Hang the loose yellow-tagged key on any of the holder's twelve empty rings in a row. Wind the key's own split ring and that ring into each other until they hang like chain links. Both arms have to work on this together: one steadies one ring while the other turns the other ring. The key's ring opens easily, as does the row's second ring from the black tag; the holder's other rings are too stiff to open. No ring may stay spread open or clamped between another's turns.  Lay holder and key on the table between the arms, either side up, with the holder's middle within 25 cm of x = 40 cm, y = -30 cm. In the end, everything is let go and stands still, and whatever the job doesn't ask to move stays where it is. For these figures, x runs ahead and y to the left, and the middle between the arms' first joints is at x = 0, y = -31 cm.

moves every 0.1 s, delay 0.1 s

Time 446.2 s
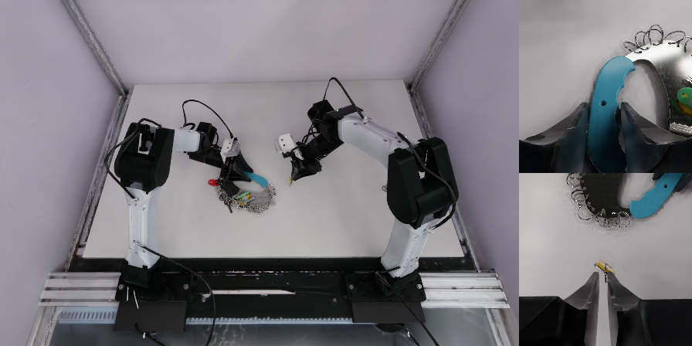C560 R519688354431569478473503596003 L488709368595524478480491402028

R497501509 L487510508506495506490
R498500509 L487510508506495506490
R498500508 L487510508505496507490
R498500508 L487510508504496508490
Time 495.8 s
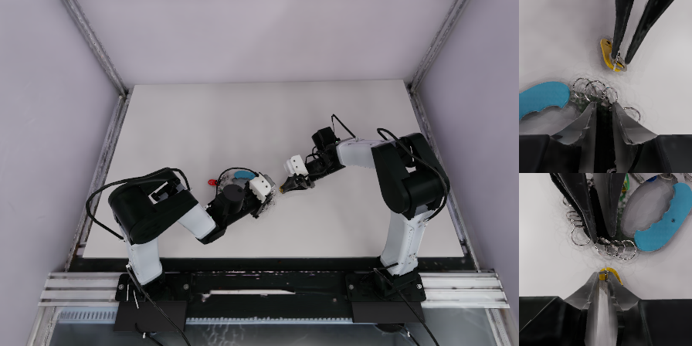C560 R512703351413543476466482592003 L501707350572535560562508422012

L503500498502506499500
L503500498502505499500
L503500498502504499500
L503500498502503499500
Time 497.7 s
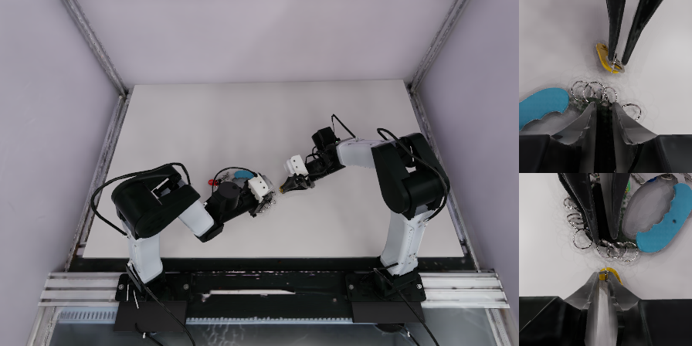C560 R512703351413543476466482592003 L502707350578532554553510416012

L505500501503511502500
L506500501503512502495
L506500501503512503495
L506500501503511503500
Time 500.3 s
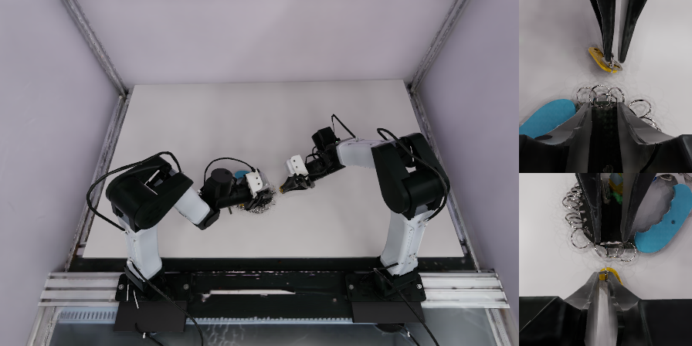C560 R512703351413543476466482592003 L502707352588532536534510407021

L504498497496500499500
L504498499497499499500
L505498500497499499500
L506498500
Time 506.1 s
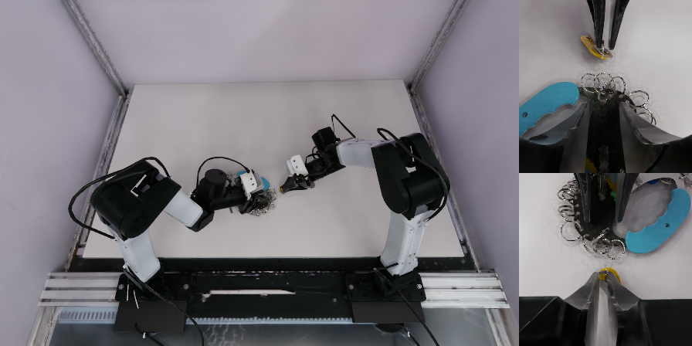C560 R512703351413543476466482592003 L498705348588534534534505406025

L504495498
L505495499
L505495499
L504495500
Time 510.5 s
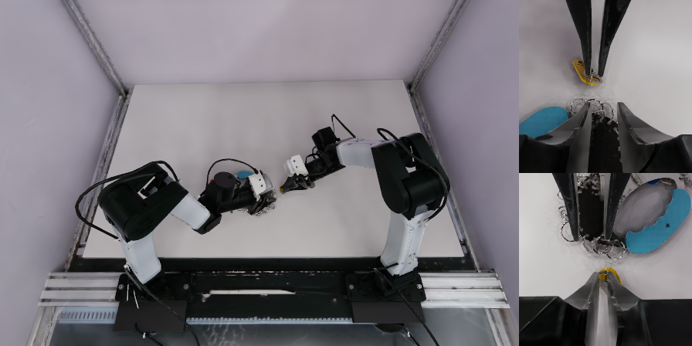C560 R512703351413543476466482592003 L505703348588531536536507407021

L501506500
L500505498
L499504498
L499504498
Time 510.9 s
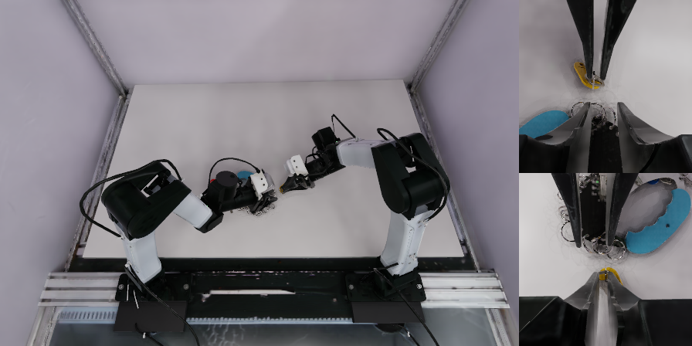C560 R512703351413543476466482592003 L506703348588531536536507407021

L499504498
L499504498
L499504498
L499504498
L499504498
L499504498
L499504498
L499503498
L499503498
L499503498
L499503498
L499503498
L499503498
L499503498
L499503498
R500500500500499501498 L498499498
R501500500499499502498 L498495499498501501500
R502500500499499504498 L496492498
R502500501498499505498 L495487498
R501500501498499506498 L490486496
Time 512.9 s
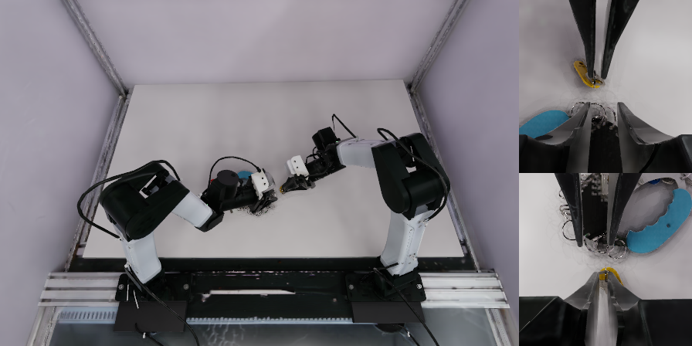C560 R513703351413542476466481592003 L506703348588533535536506407021

R500500500497499507498 L488483497
R499500499497498507498 L486481498501495498500
R500499500497498507498 L485479499503489497500
R500499500497498507498 L489479503504483497500
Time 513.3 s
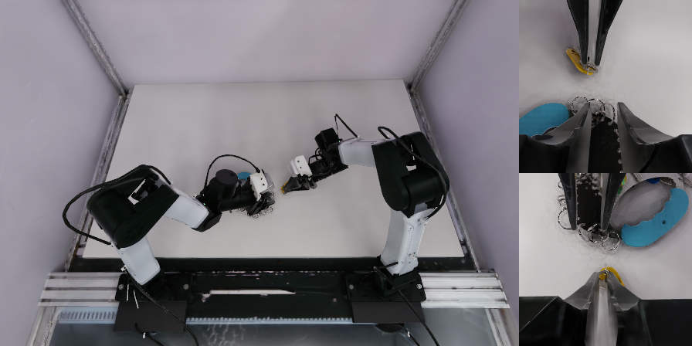C560 R514703351411539475466481592003 L502703344586538534536503407021

R499498501497499508498 L493480507505478496500
R499498501497499508498 L498480509505476496500
R499498501497499508498 L499477513506474495500
R499498501497499508498 L499473517507473493500
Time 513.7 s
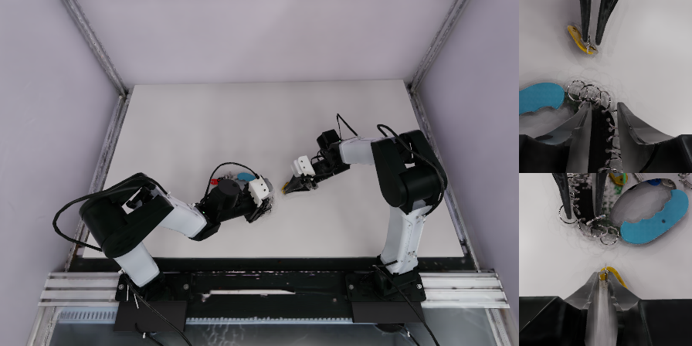C560 R514703350410535473465481592003 L501705341579543544547504412021

R499498501497499508498 L499469519508472492500
R499497501497499508498 L499468519508471491500
R500497501497499508498 L500468519508471491500
R500497501497499508498 L502466520509471490500
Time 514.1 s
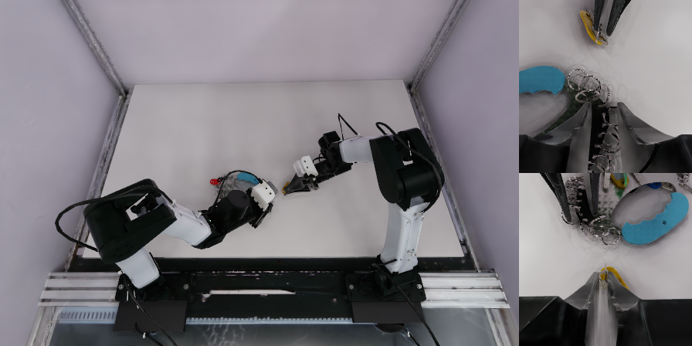C560 R515703350409531472465481592003 L500707340564547560565509424021

R500497500497499508498 L504464521509471489500
R499498500497499507498 L505464521509470489500
R499498500497500505498 L504467520508470489500
R498498501498500504498 L503471519507470490500
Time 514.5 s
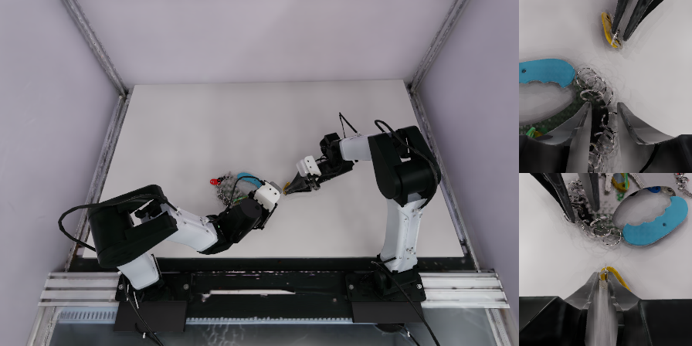C560 R515703350408527471465481592003 L500704341552545573577512437021

R498497502498500504498 L501476517506470491500
R498497502498500504498 L500478516505470491500
R499498502498501503498 L499479515505471491500
L499479514505471491500
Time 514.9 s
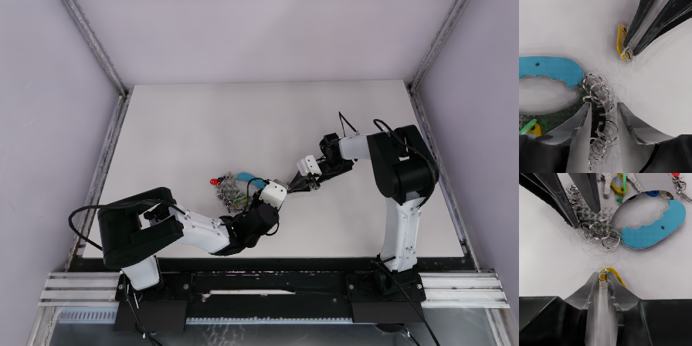C560 R515703350408525470465480592003 L501703342535543583588514456021

L498481513506471492500
L498482512506471492500
L498483511506471493500
L496483511505471493500
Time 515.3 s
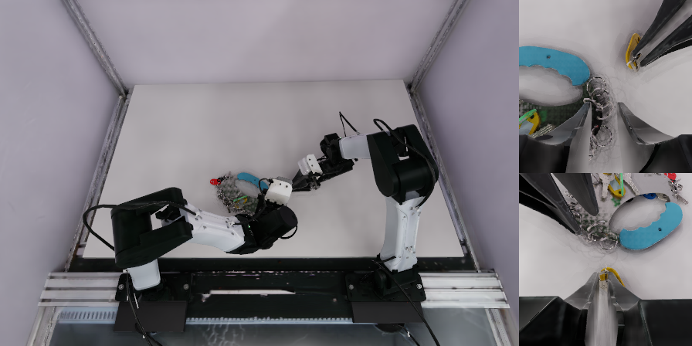C560 R515702351407523470466480592003 L502702342516543589596514475021

R500502499 L496483510506471493500
R500502499 L494484509506471494500
R501502498 L493486508506472495500
R501501498 L491487507507472496500
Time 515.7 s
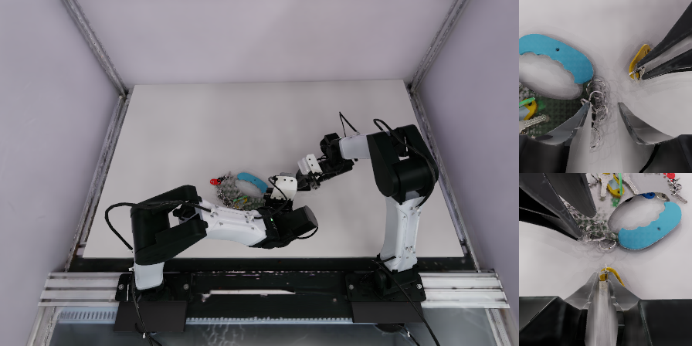C560 R515703351407523471466480592003 L504701343496543590599513498021

R500500498 L490487507507473497500
L490486506507474497500
L489485506508475498500
L488487507508481498500
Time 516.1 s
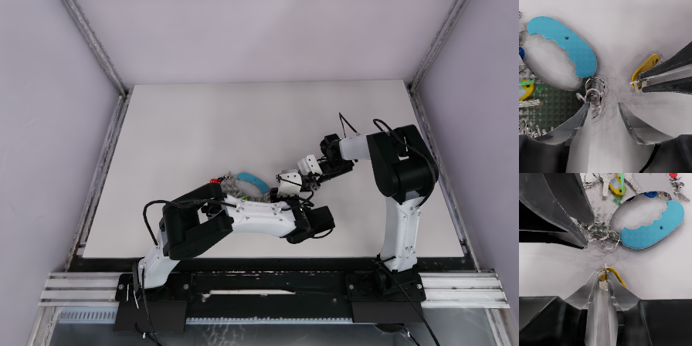C560 R515703350407523471466481592003 L505702343476544586597512521021

L488489508509488499500
L489490508508494499500
L495490511508497497500
L499493513509498497500
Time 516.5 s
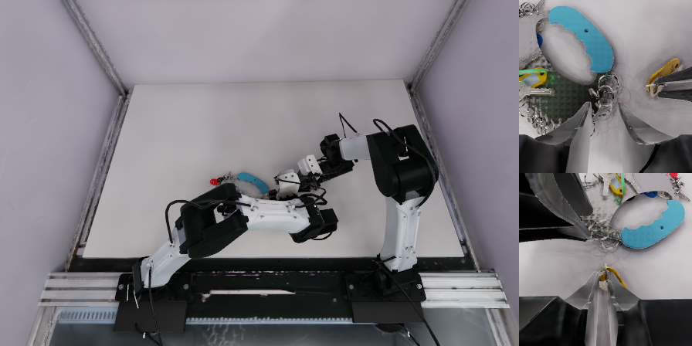C560 R515703350407523471466482592003 L502702342465543583593514532021

L500494514508499497500
L500494514508499497500
L500494514508499497500
L500494514508499497500
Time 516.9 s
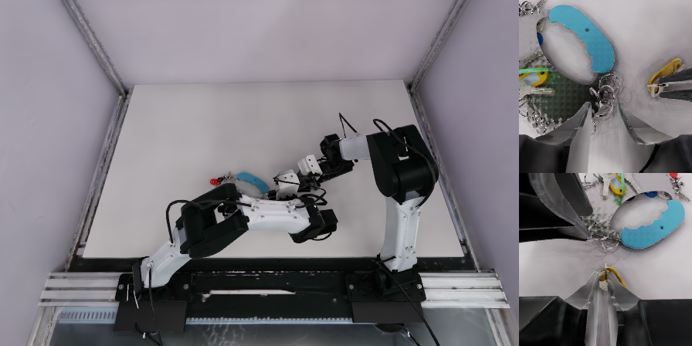C560 R515703350407523471466482592003 L502703342464543583593514533021

L501494514508499497500
L501494513508499497500
L501494513508499497500
L501493513508499496500
L501492514508499496500
L501492512508500497500
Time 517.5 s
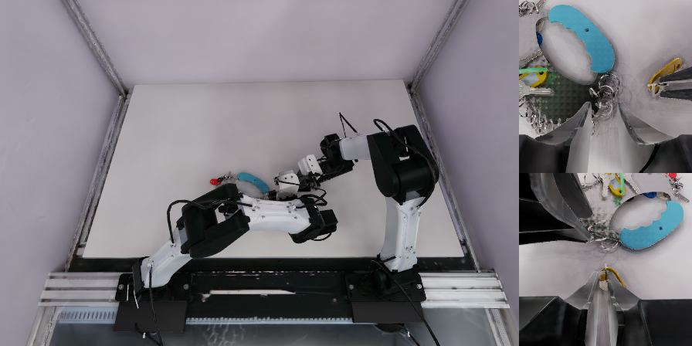C560 R515703350407523471466481592003 L502703342464542583593514533021

L501492510506499497500
L502493506504500497500
L502494503502500498500
L502496500
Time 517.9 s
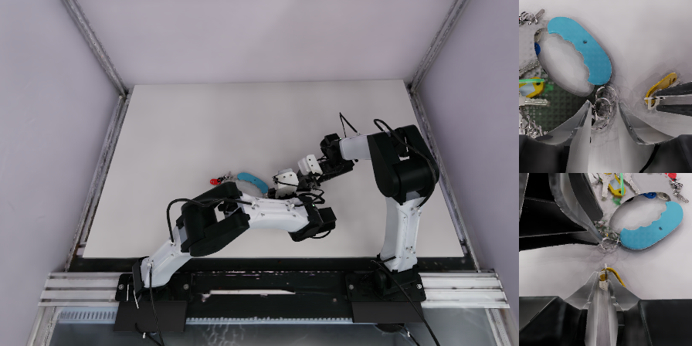C560 R515703350407523471466481592003 L502702345464538585593510534021

L501496499
L501497499
L500497499
L500497499
L500497499
L500497499
L500497499
L500498499
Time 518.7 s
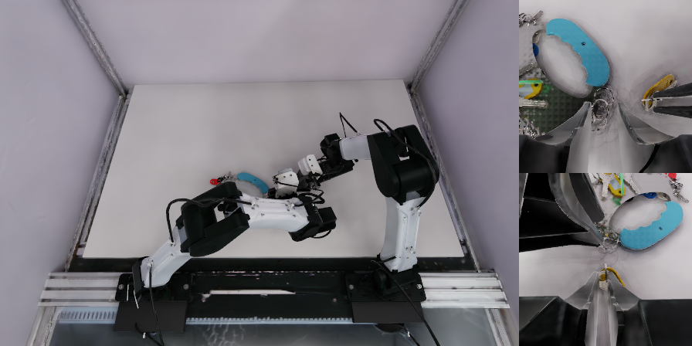C560 R515703350407523471466481592003 L503702345465538586594509534021

hold
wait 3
L498501495
L497501491
L495501489
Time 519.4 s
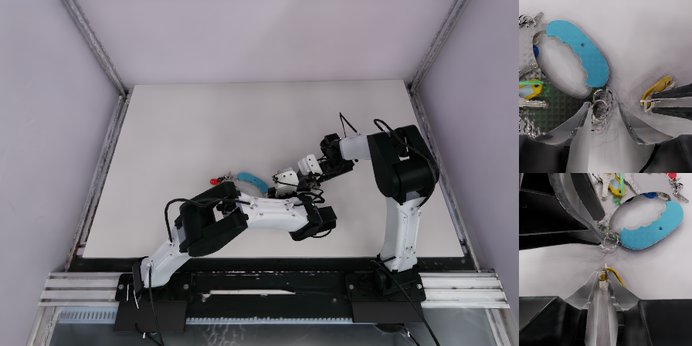C560 R515703350407523471466481592003 L503701345465538586594509534021

L495501487
L497501487
L497501488
L495502490
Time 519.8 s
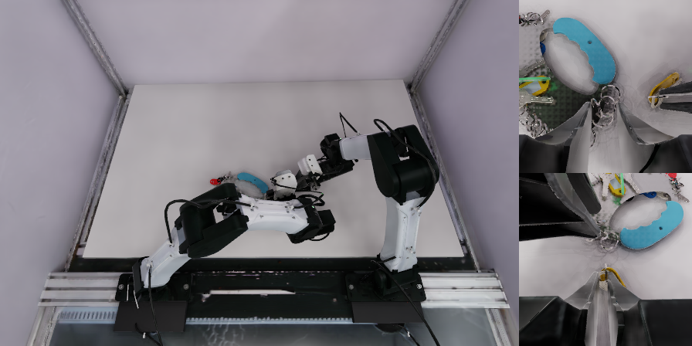C560 R515703350407523471466481592003 L501701343464537586593509535021

L494503492
L495503493
L498503494
L500503494
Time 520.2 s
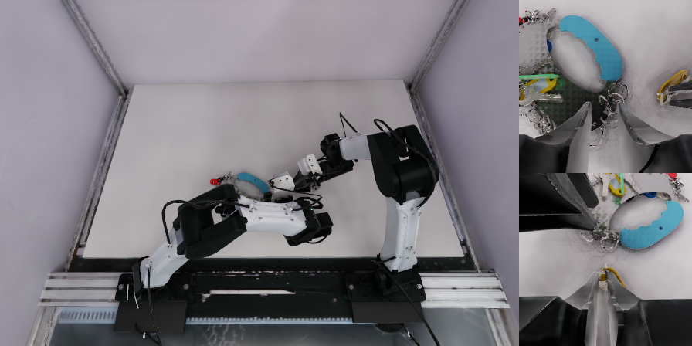C560 R515703350407523471466481592003 L499701342464537586593510535021

L502502495
L502502495
L502502495
L502502495
L502502495
L501502496
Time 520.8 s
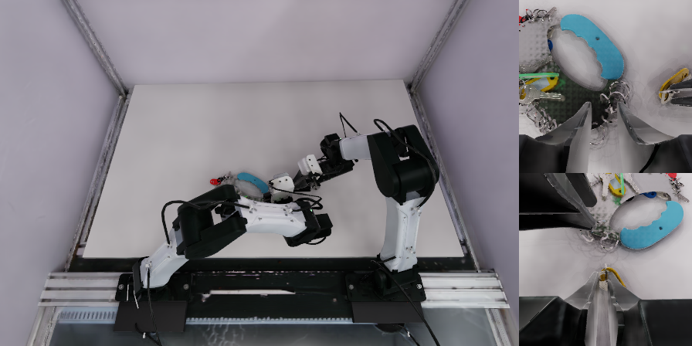C560 R515703350407523471466481592003 L499702342464537586593510535021

L499502498
L499501499
hold
hold
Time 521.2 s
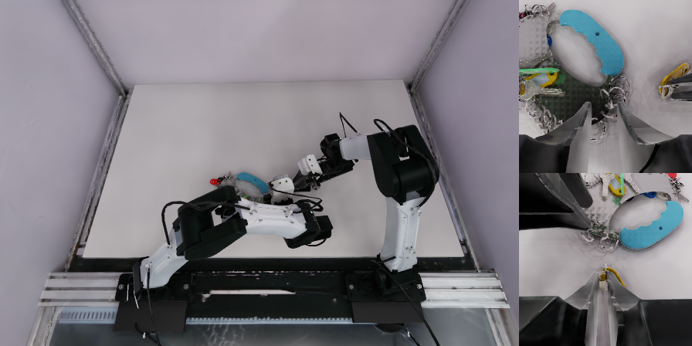C560 R515703350407523471466481592003 L499702341465538586593509534021

hold
L500501502
L501502502
L501503505500500501495
L502505507500500502495
L502505507
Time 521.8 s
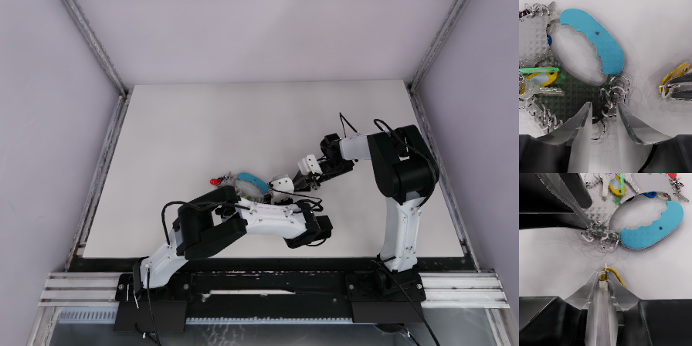C560 R515703350407523471466481592003 L499702341465538585593509535018

L503507508499500503500
L503508508499500503500
L503509509499500504500
L503510509499500504500
